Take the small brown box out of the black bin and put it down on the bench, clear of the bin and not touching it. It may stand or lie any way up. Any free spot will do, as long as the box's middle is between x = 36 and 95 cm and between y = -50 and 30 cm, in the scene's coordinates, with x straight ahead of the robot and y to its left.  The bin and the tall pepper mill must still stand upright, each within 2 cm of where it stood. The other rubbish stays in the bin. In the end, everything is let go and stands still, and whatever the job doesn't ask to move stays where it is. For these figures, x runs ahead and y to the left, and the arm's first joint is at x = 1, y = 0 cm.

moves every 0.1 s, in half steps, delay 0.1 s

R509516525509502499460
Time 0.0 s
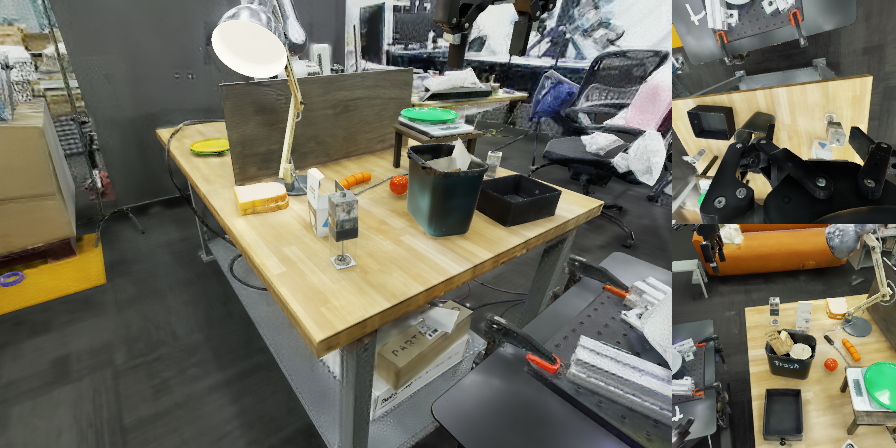C529 R548516368505599513408510463088e642441287

R514532550516506499460
R520542567522508498461
R526550580527510498470
R526552585528512497479
R525548583528512497488
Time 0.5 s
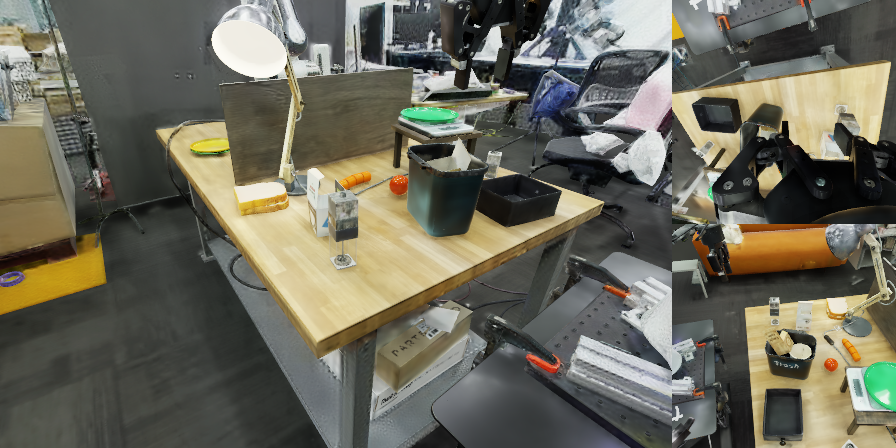C529 R551523378506597524407514467050e639441286

R525548583528512497500
R526548585528512497500
R524546581527510498500
R525548583527510498500
R523548582527510498500
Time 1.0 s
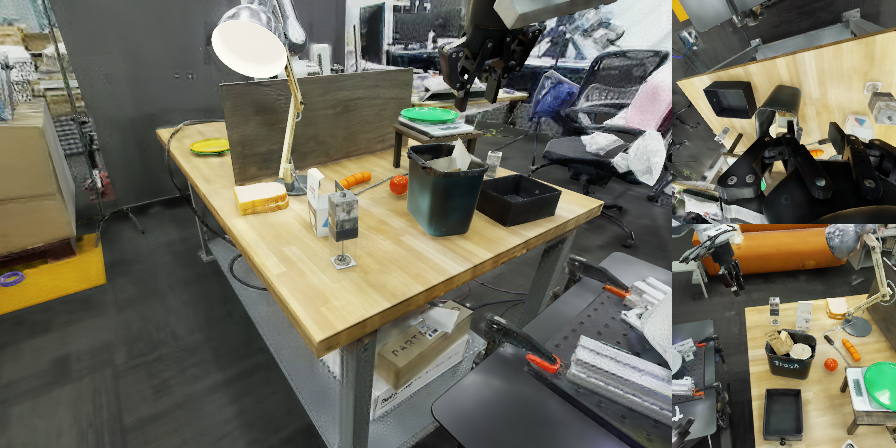C529 R555531391509592537405519475046e633440285

R522546578527510498500
R514534557520508497500
R512528549518508498500
R508522544516506499500
R509520541514506500500
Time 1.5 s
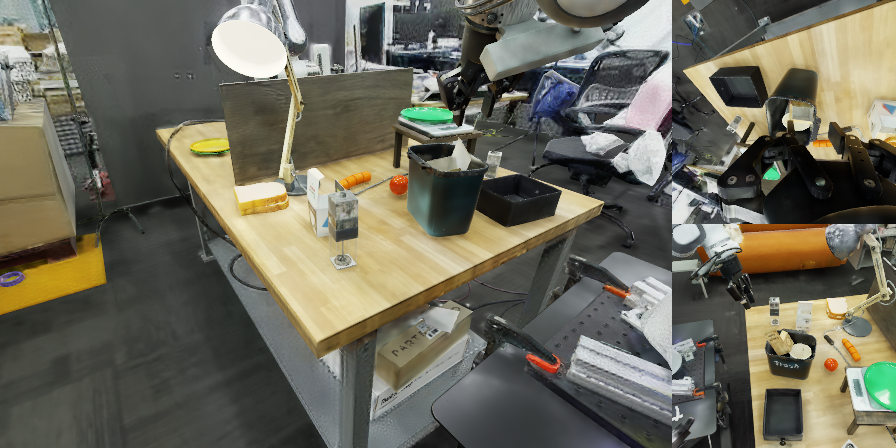C529 R559539403513586549404524483046e622438286

R510518539512504500500
R507516534511504498500
R505512530509504499500
R504512526509504499500
R503510524509502499500
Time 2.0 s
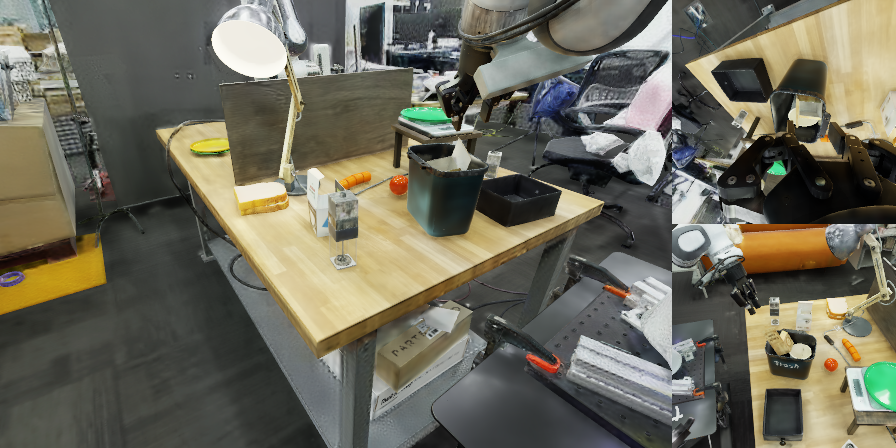C529 R561542407514584553404525486046e616438288

R503510524509502499500
R502510522507502500500
R502506518506502501500
R501504513
R499502510
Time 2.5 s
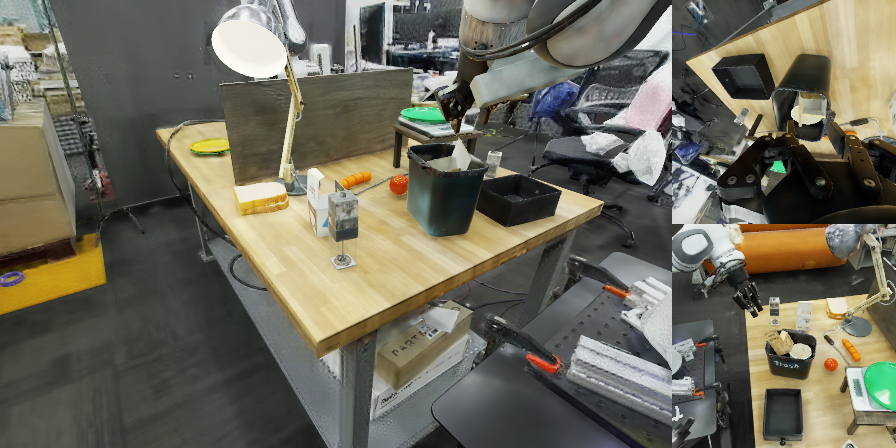C529 R562544410515582555404526488046e612437289

R500500507
R500500507
R500500507
R500500507
R500500504
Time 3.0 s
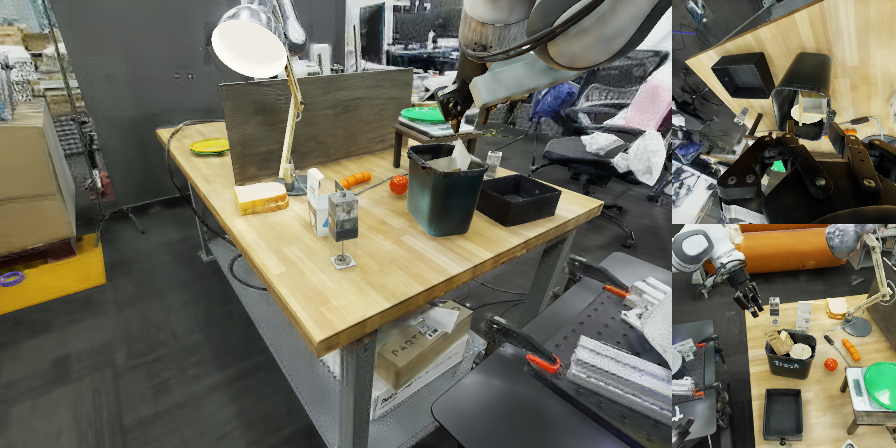C529 R561544411515582556404526488046e612437289

hold
hold
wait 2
R508524516502496499500
R514548534503492498500
R517550532503492498500
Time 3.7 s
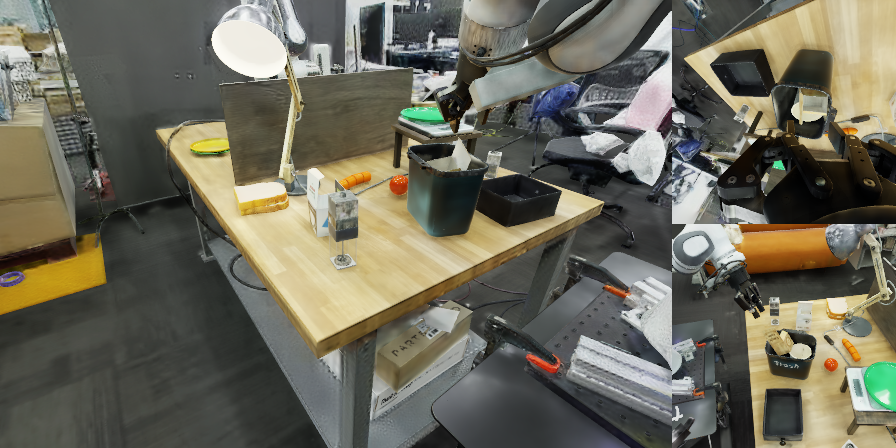C529 R562545413514580558404526487046e608437291

R518560536502494499500
R514558538500494500500
R508544532
R507542531
R502534529
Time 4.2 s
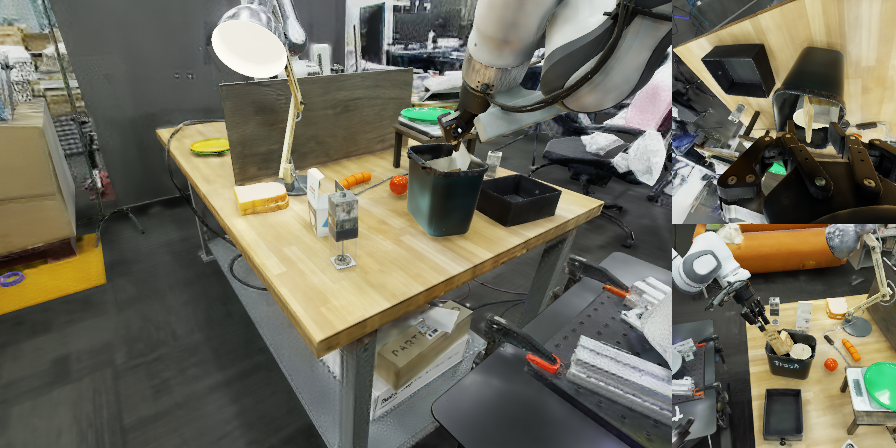C529 R566556419513580559405527484046e595436299

R498528532
R495518529
R495514529
R492510526
R494508525
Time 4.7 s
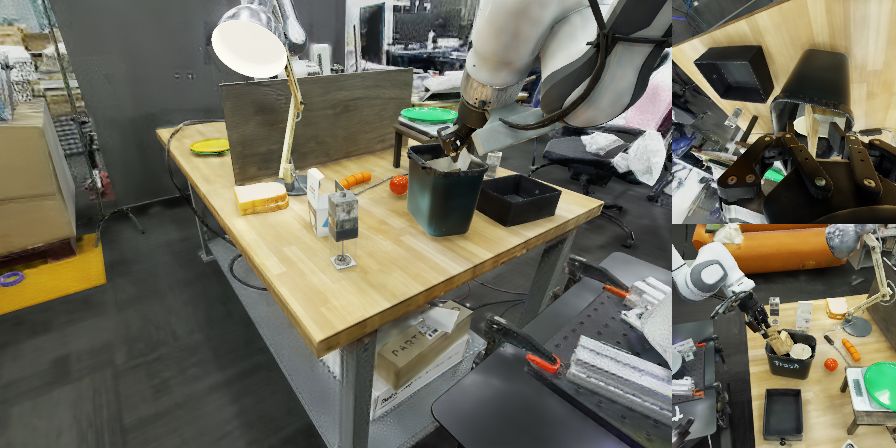C529 R567562422512580559405527483046e586438305

R496508524
R495502519
R497502521
R497502521
R495498519503500498484
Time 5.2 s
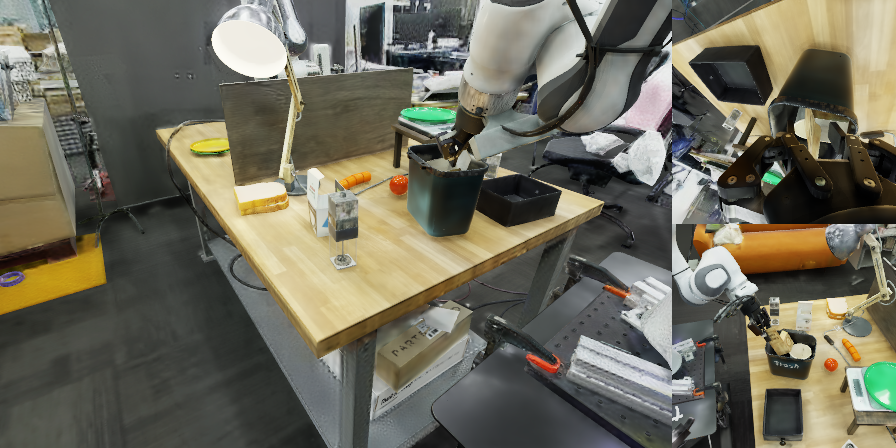C529 R567565424512581558405526483046e582439309

R496494517503500498484
R495490515503500498460e500498507
R495488515504500500466e501498506
R497486514504500500470
R500484514504500500476
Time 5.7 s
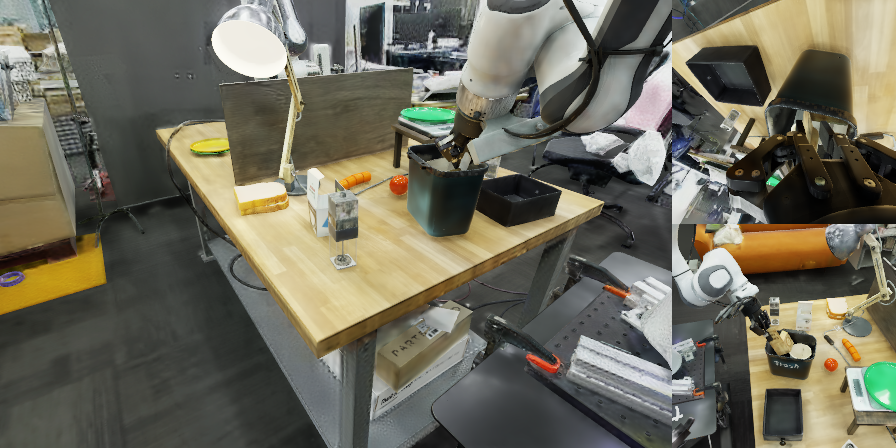C529 R566566424512580558405527483016e581439310

R500486512503500498485
R500492507502500499494
R500494504501500497495
R500494504501500497495
R500494504
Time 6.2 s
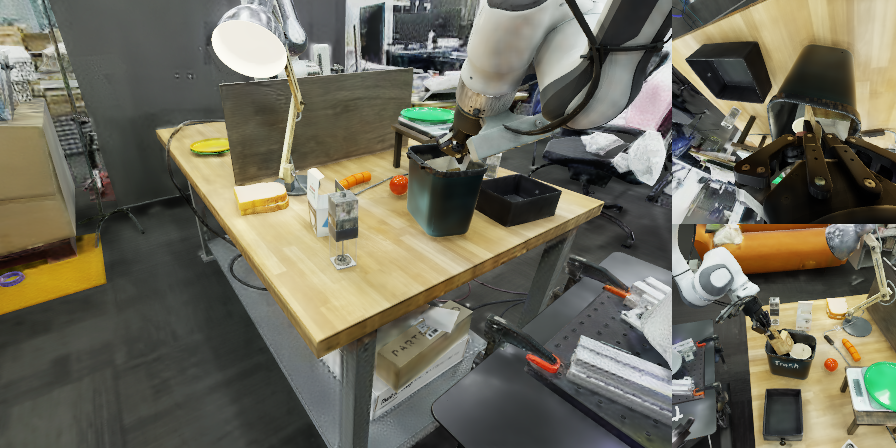C529 R566565425512580559405526483006e581439310

R500496504
hold
hold
hold
R500502496
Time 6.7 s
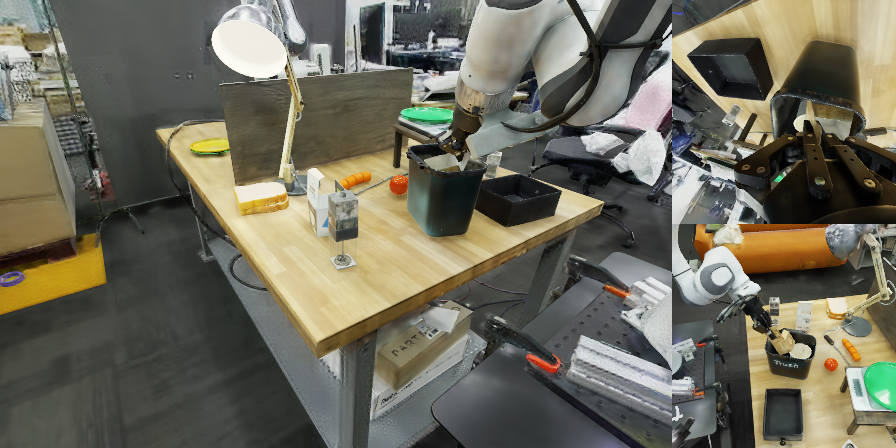C529 R566564426512579559405528483005e581439311

R500502496
hold
hold
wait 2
R506482501
R509462504
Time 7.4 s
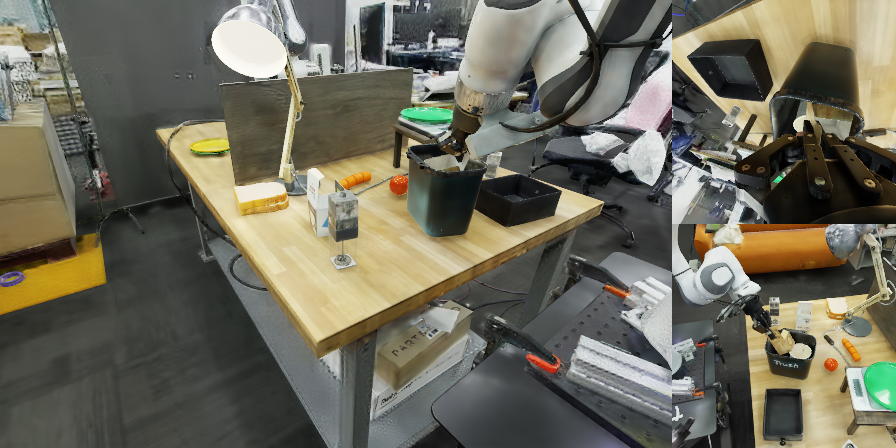C529 R566563426513579559405527484005e585437310

R509436504
R506420499
R500406488
R493398481
R475396464
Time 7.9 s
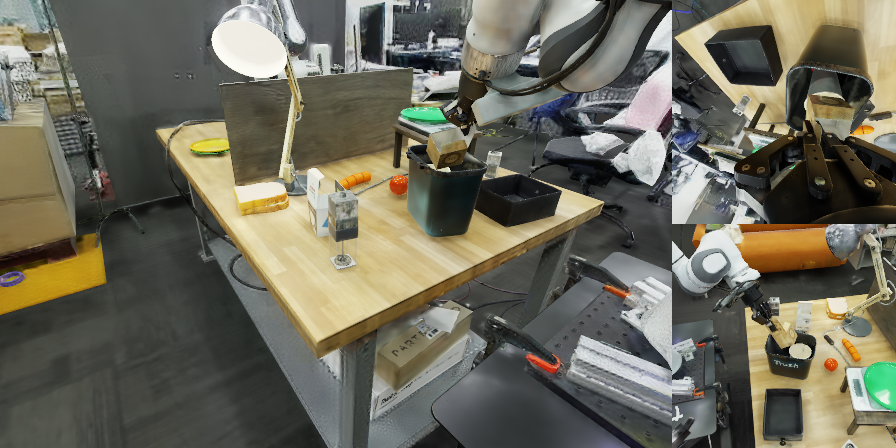C529 R568548427514580559405527485005e600434304

R461392451
R466416460
R481442474504496500495
R498468489
R505484497
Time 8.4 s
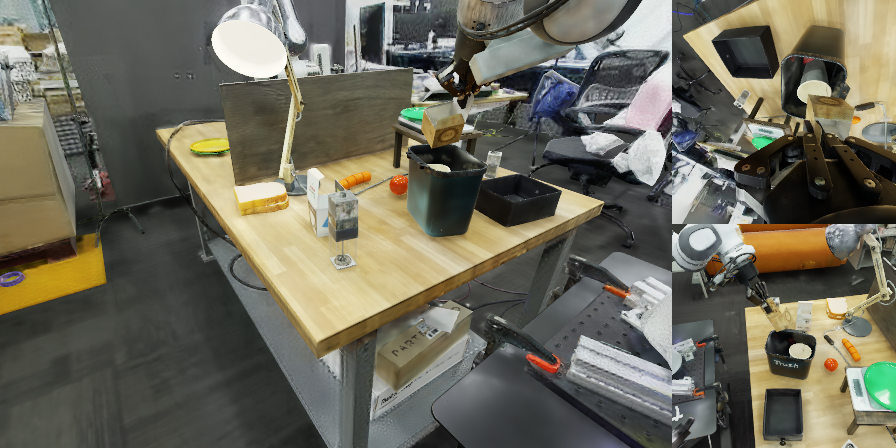C529 R562535421513580559405528484005e612434296

R506490499
R505490497
R506490499
R506492499
R503494498
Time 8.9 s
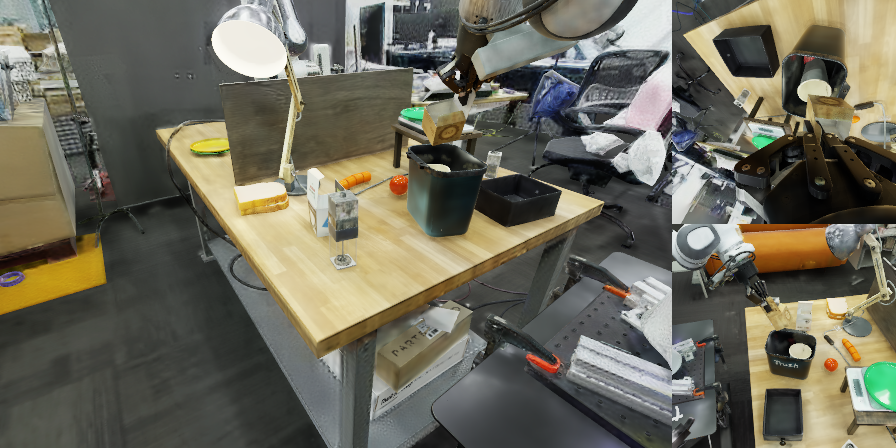C529 R562535422513580558405527483005e613434295

R503498498
hold
hold
R496502500
R496502500
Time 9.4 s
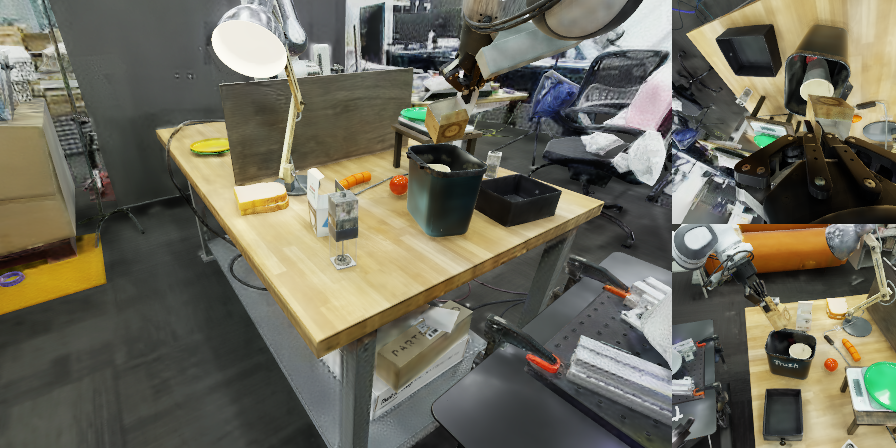C529 R563534421513580559405528483005e613435293

R494502501
R494502501
R494502501
R496502500
R497500502
R497500502
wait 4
R479504478491500501495
R462506453482498502495
R450506434477496500495
R447512425471496499495
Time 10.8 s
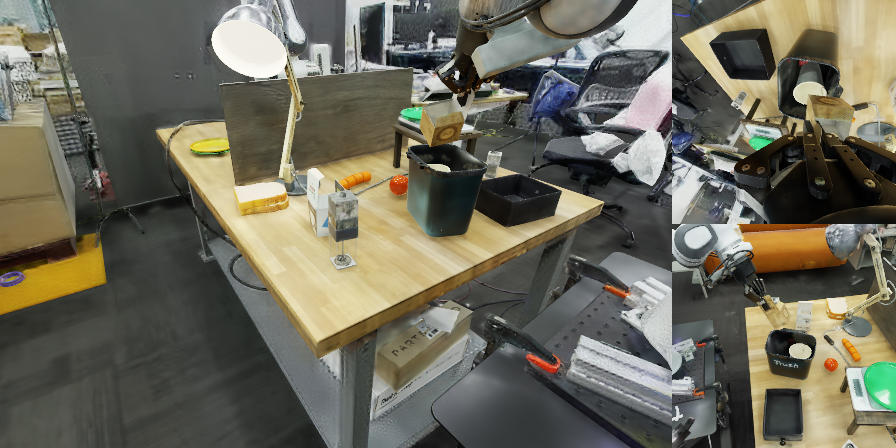C529 R558535416510583555405525481005e615435293

R448520424468496498495
R451526429467496497495
R456544436466496498495
R459558441465496496495
R465566447465496496495
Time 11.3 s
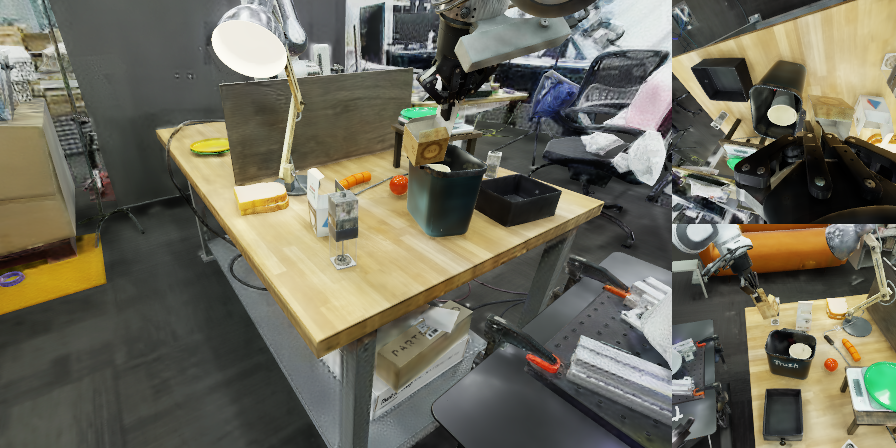C529 R548540403508591541405519475005e618433298

R473578456465496496495
R478586464465496496495
R480588472466496498495
R484594482466496498495
R484598489465496500495
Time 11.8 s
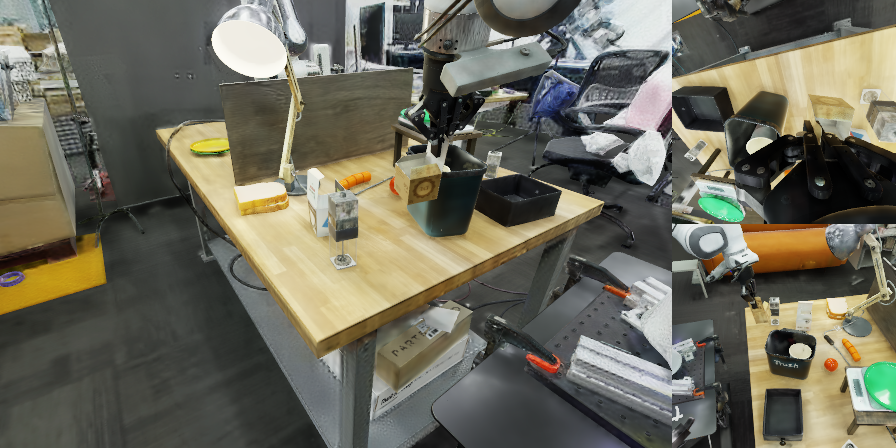C529 R545555396508597523406515470005e613430312

R487598494466496502495
R488600500472496501495
R491600505479496501495
R493594507484496501495
R495572508490496499495
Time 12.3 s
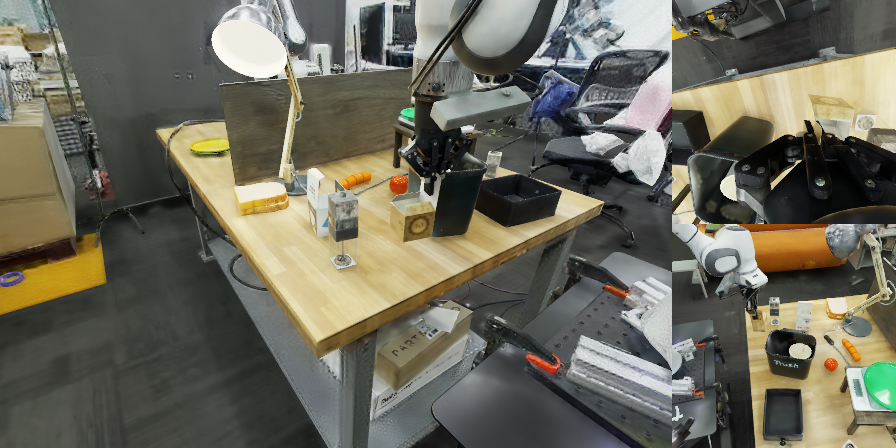C529 R544573394506599508406509467005e606429330

R496560509493498497495
R496552509
R498546508
R500542507
R501536506
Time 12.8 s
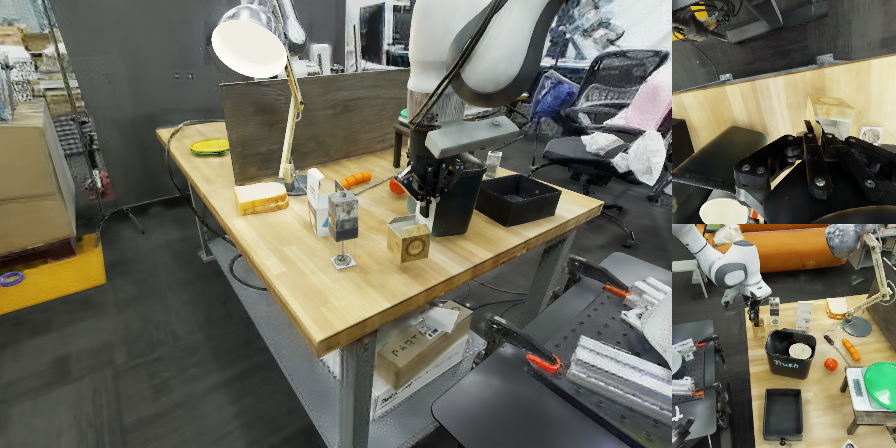C529 R543581394507600505407508465005e602431341

R503532508
R503528508
R504526510
R504524510
R504522510
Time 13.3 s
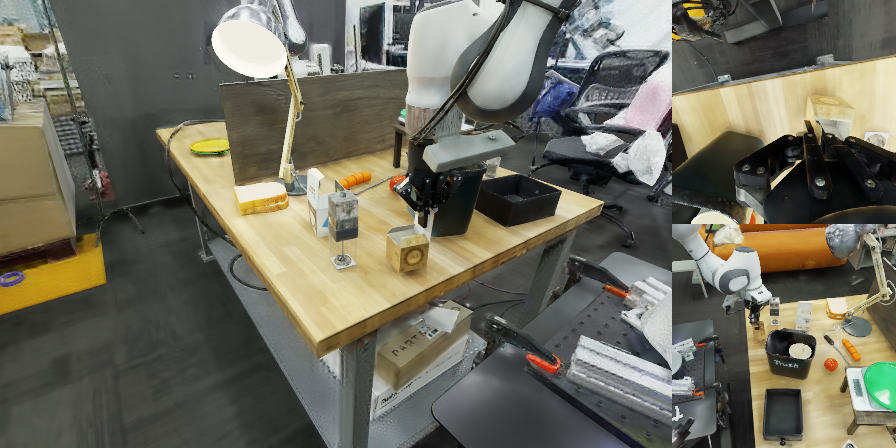C529 R543587394507600505407508465005e600433347

R503518508
R503512508
R503508508
R504504507
R504504507
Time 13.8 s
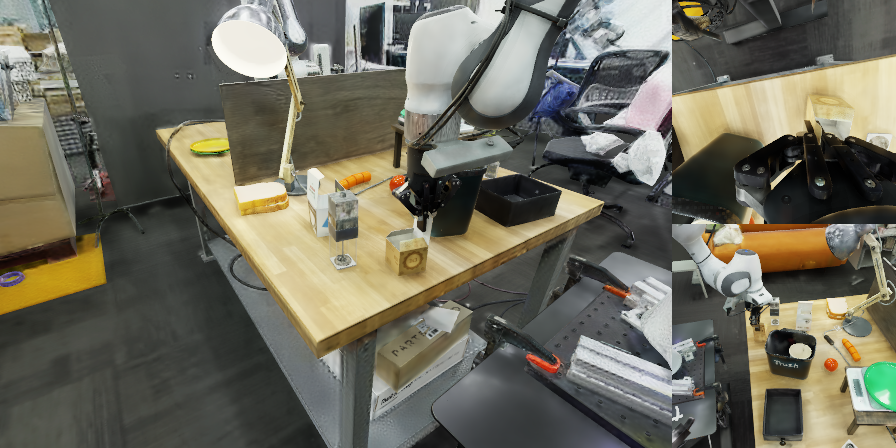C529 R543588394506600504406508466005e600434350

R506504506
R505504504
R501504502
hold
hold
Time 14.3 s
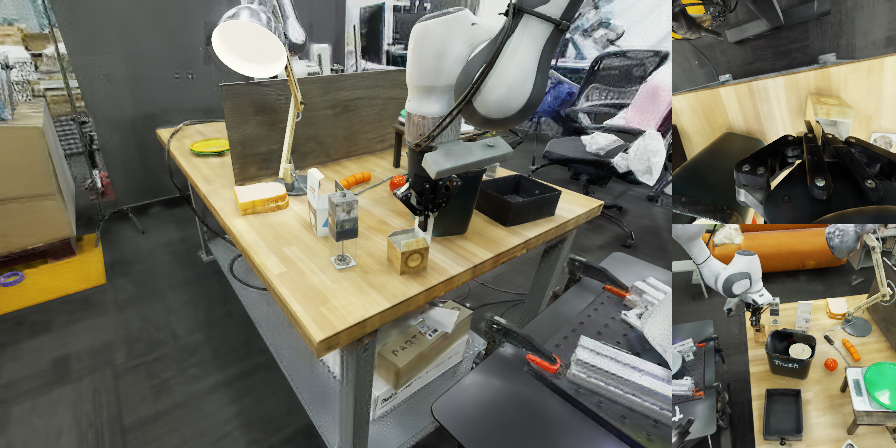C529 R544589395507600505406509466005e600434350

hold
hold
hold
hold
hold
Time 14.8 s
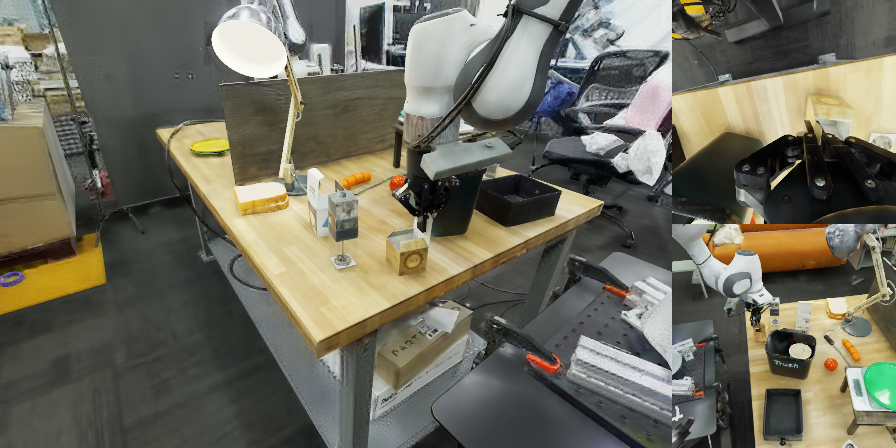C529 R543589395507600505406509466005e599434351

hold
R503502501
R503504501
R502504499500500500535
R502504499500500500535
R499502498500500500533
R499500498500500500524
R499476498500500500516
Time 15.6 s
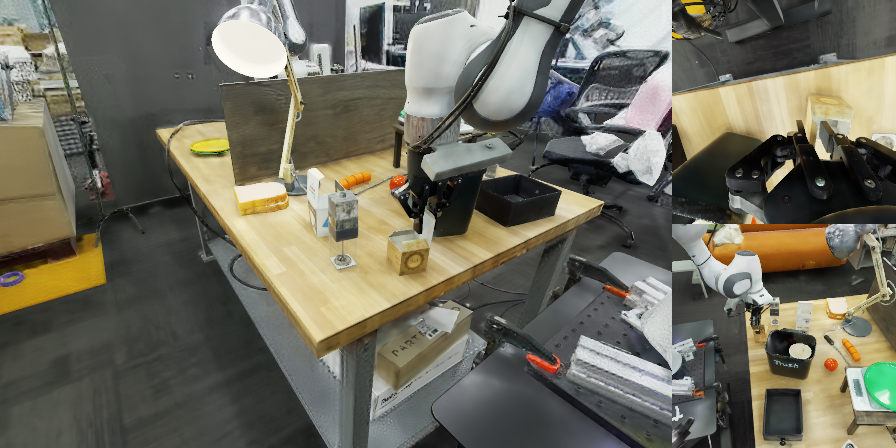C529 R544589395508600505407509466033e600434350

R499452498500500500507
R502408499500500500540
R507368500500498500540
R514338500502496496540
R522322498504496495540
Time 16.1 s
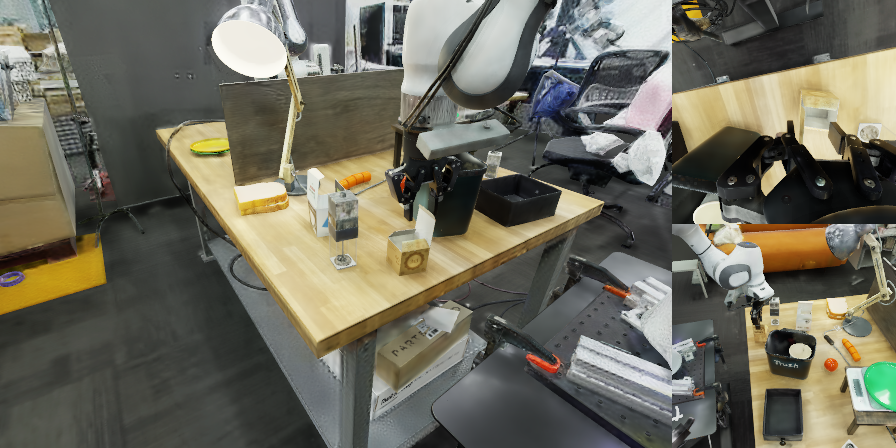C529 R541577396506600503406507467055e602431340

R524368492504496495533
R520418487503496498525
R518466484499496498516
R517494482494496499508
R517502482494498499500
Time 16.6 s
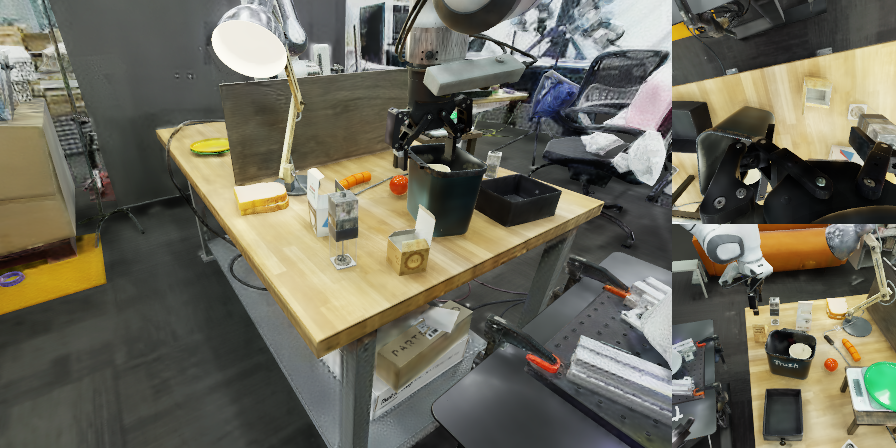C529 R541560397507599508406509467089e608429323

R516502483
R513500487
R510496494
R508494497
R506494501
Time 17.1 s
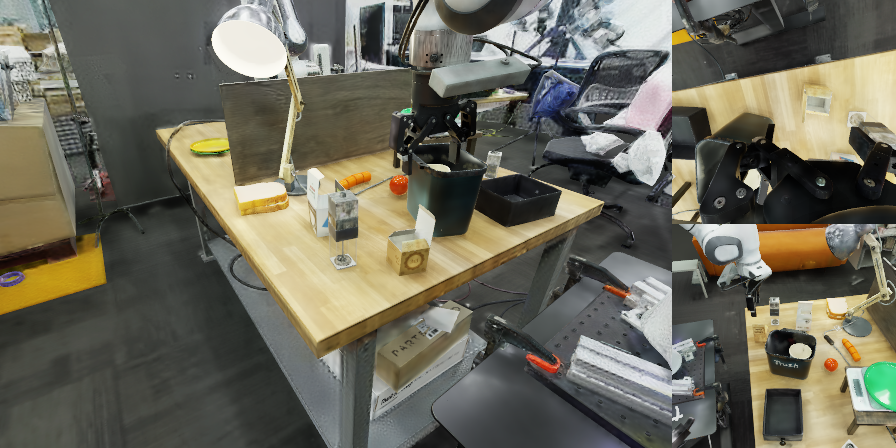C529 R543561395507600505407508466089e609429322

R504496502
hold
hold
hold
hold
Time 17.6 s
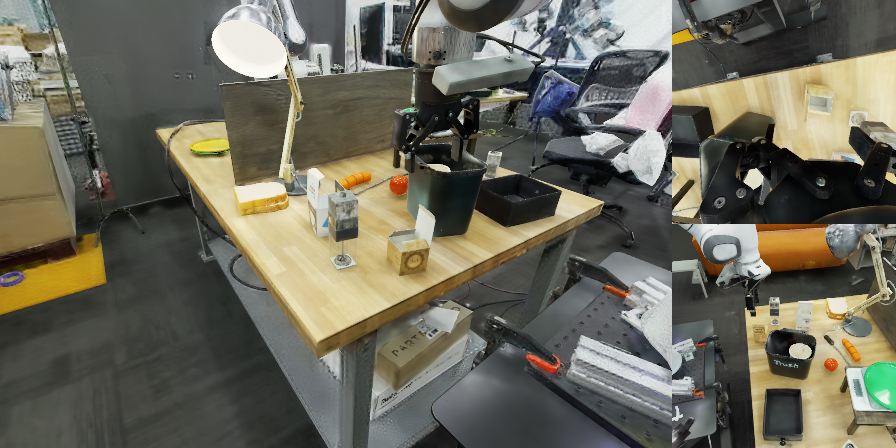C529 R544560395507600506406509466089e609429320

hold
hold
hold
hold
hold
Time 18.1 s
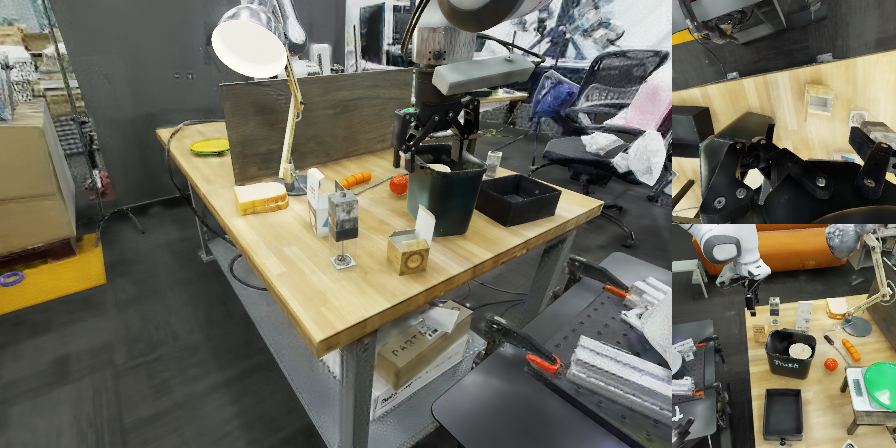C529 R544560395507600506406509466089e609429320

hold
hold
hold
hold
hold
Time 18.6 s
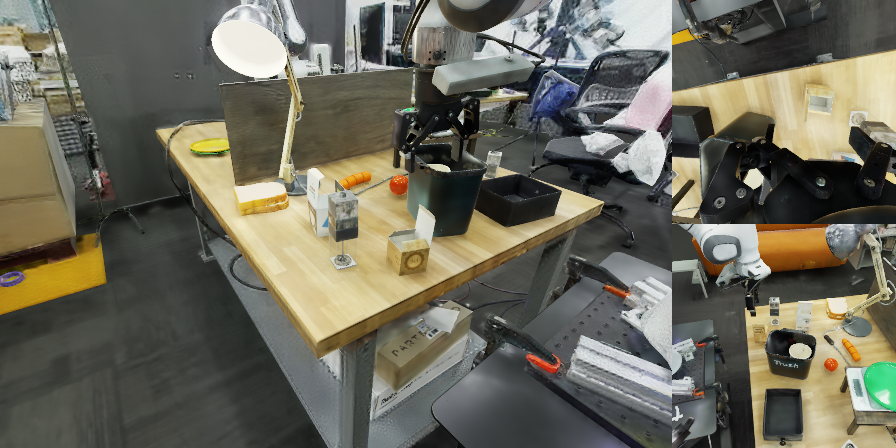C529 R544560395507600506406509466089e609429320

hold
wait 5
R497498502
R497498502
R497498502
R497498502
done
